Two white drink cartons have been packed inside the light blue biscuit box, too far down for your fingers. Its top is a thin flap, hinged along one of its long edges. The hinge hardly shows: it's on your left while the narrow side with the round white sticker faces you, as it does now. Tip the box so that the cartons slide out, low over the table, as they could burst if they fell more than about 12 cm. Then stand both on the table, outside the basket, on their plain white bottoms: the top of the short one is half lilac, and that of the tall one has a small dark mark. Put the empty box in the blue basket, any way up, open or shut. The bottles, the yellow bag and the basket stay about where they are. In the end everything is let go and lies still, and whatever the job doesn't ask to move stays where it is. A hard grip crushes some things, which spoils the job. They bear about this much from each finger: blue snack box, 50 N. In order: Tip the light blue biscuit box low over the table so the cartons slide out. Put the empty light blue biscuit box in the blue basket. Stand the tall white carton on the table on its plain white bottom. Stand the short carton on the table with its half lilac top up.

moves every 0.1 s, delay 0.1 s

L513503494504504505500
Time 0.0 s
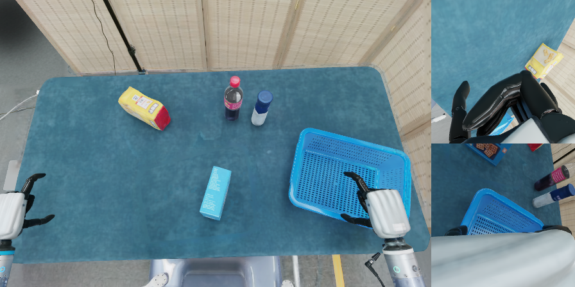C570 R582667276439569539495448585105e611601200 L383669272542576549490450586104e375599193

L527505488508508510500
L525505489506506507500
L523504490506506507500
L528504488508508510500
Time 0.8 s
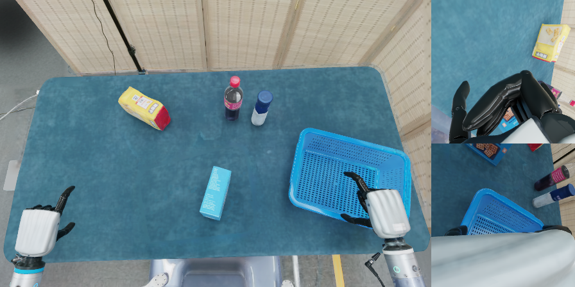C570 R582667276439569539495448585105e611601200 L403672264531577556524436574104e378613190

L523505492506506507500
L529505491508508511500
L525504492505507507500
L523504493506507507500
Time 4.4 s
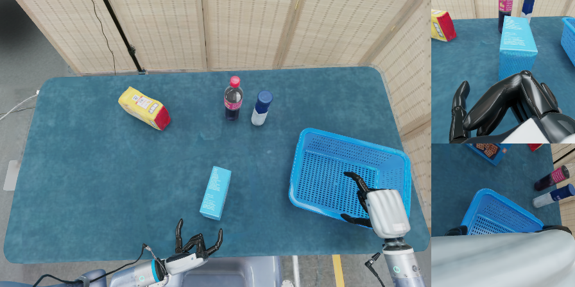C570 R582667276439569539495448585105e611601200 L487688256521544587598495479104e397635216

L507501501502502503500
L507501501502502502500
L507501502502502503500
L506501501502502502500
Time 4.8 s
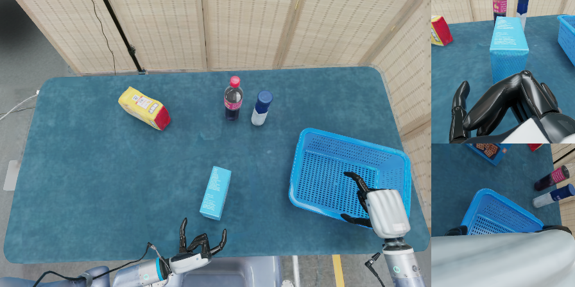C570 R582667276439569539495448585105e611601200 L490689256522543588597499476104e397635217

L503500501
hold
hold
hold
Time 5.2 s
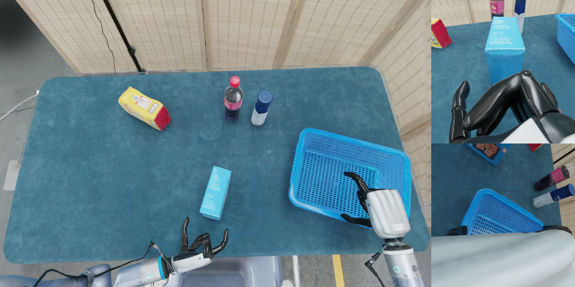C570 R582667276439569539495448585105e611601200 L490689256522542588597500475104e398635219

L503500509500500500484
L506500516500500500484
L506500518
L505501514
L503501512
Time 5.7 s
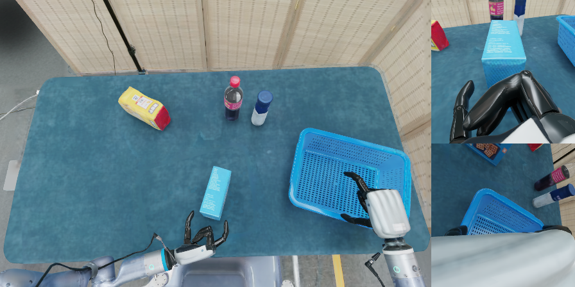C570 R582667276439569539495448585105e611601200 L492689262523542588597500475090e400635221

L503501509
L502501508
L502501507
L502501508
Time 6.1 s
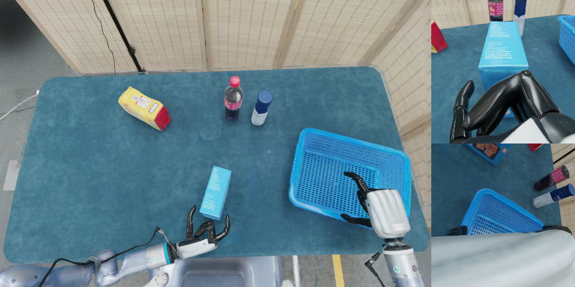C570 R582667276439569539495448585105e611601200 L493689266523542588597500475090e402635223

L503500508
L502500506
L500500502500499500460
L500500500500499500460
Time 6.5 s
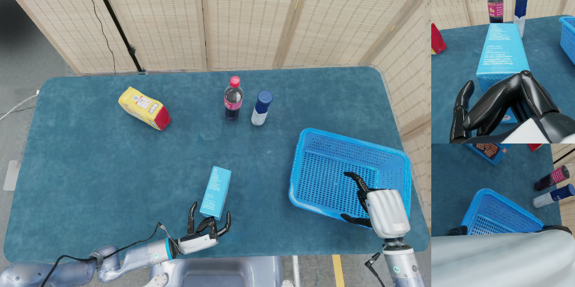C570 R582667276439569539495448585105e611601200 L494690268523542588597500475064e403635224

L500500501500500500460
L499500501499500500460
L499500500499500500460
L500500500500500500460
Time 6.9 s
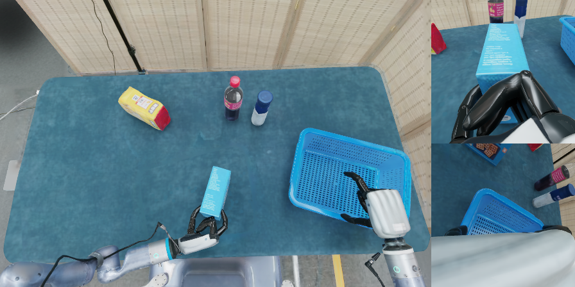C570 R582667276439569539495448585105e611601200 L494689268522542588597500475052e403634225

hold
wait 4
L505497499502503507490
L510494499504506515490
L512495498505507518490
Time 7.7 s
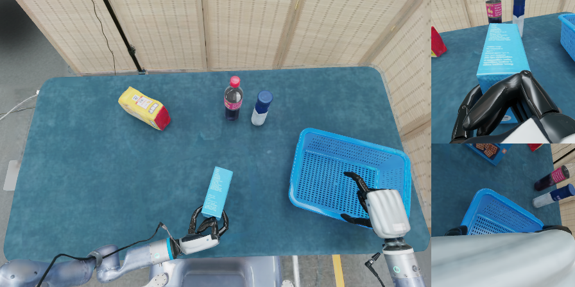C570 R582667276439569539495448585105e611601200 L496689267522542588595511471052e401631227

L512496497506507518490
L511498497507507517490
L511499496507507517490
L511500496507508517490
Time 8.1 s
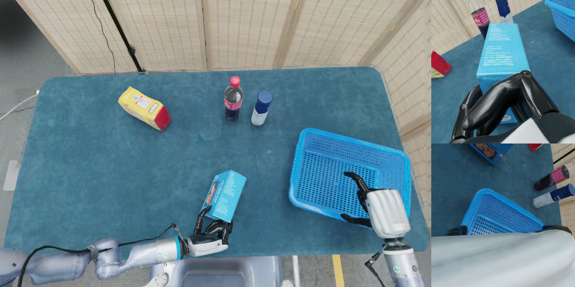C570 R582667276439569539495448585105e611601200 L500689266520540590585539464052e399623231

L510501496507508516490
L509502495508508516490
L507503495508507515490
L504505497508508514490
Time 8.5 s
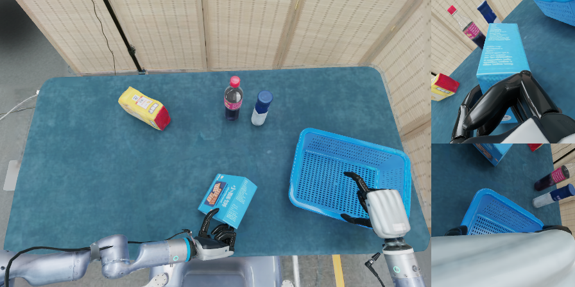C570 R582667276439569539495448585105e611601200 L504691264521536591568561460052e399624230

L501506499510509514490
L498507502511509515490
L495508506511509514490
L491509509512510514490
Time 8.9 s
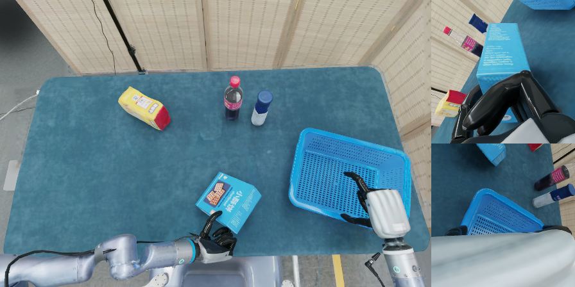C570 R582667276439569539495448585105e611601200 L503694263527529592548579461052e401627230

L488510511513510514490
L485510512513511513490
L484510512513511512490
L483506514513511511490
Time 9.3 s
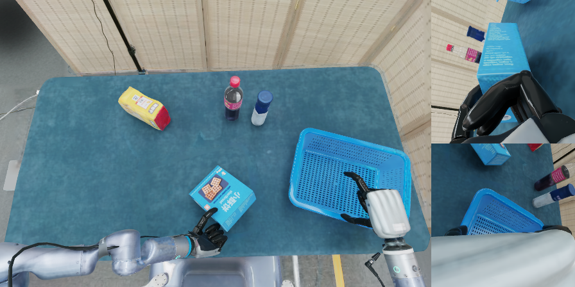C570 R582667276439569539495448585105e611601200 L497699266534522591528590468052e402623234

L482502514514512511490
L482498515515512510490
L483496514515512509490
L483495513515513508490
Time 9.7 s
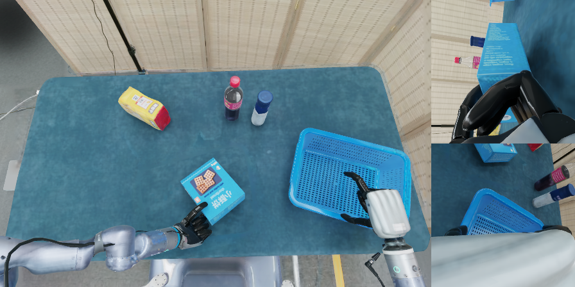C570 R582667276439569539495448585105e611601200 L487701272547511588506599484052e401617236

L482495513515513508490
L483495513515513507490
L483496512516513506490
L484496511516512505490
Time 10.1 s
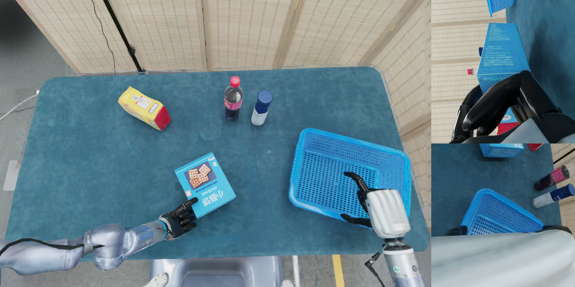C570 R582667276439569539495448585105e611601200 L479701276562501579492600505052e397614235

L484497510516512505490
L494497506516511504490
L503497501515510504490
L508496498516510503490
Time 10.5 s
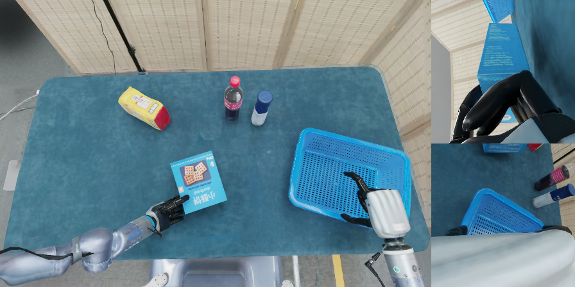C570 R582667276439569539495448585105e611601200 L474701278573492568485595527052e393618227

L508494499517510502490e489536459
L505494500517508502490e490544443
L503492502515505499490
L503491501515506499490
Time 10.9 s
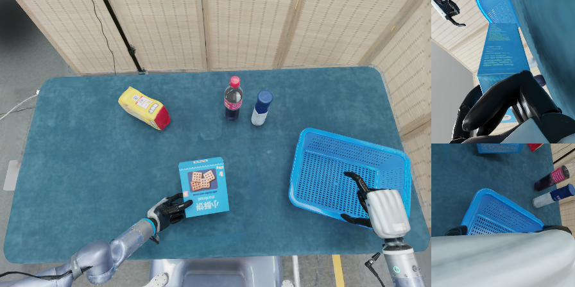C570 R582667276439569539495448585105e611600200 L476701276584483551485584552052e391631211

L504490501516507498490
R490501506495502506500 L504491502509503497490
R480502513490503512500 L503492503502499496490
R475502517488503515500 L504494502498498498490
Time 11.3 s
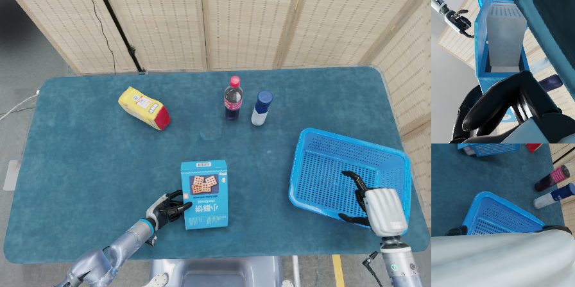C570 R578667278434567536502454589105e611599202 L476700276587477544488577563052e393639198

R476502516488504515500 L503495502495497498490e503504497
R476503515488504514500 L502496505490495497490e503502505
R476503516488503514500 L501498509485490495490
R476502516488503514500 L501498513485491496490
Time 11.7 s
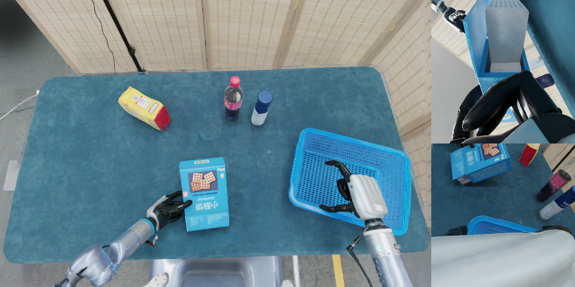C570 R568669284423557528515473595105e610594208 L475701278582482555486586549052e394638201

R475502516488503514500 L501497516485492496490
R475502516488503515500 L499498527485492496490
R476502515488503514500 L498499535486492495490
R485501509493502508500 L500496525492494496490
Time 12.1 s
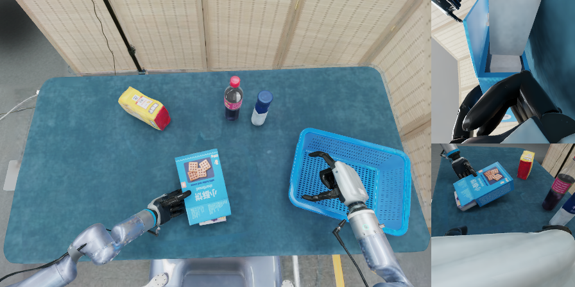C570 R558670290414545523523495597105e607591215 L473703287573492568486596526052e394633214

R486501508494502507500 L502494525e505484526
R483502510491503510500 L502496531e509481531
R482500510492502510500 L500494533
R481501512492502511500 L504492530509504501490
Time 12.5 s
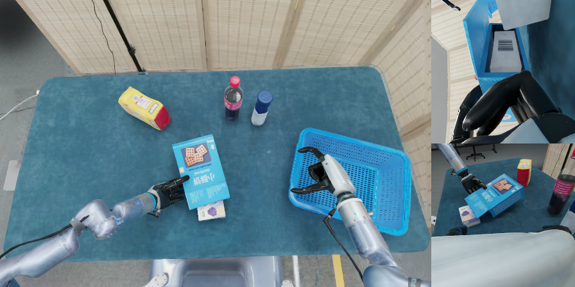C570 R551670293410537521526508596105e604589221 L472702298572493569486596524052e397628225

R478503514489503513500 L505492530515508503490
R474502516488503514500 L505491522517509502490
R474502515488503514500 L506491512517509501490e502503499
R474502516488503514500 L507492502517510501490e499508492
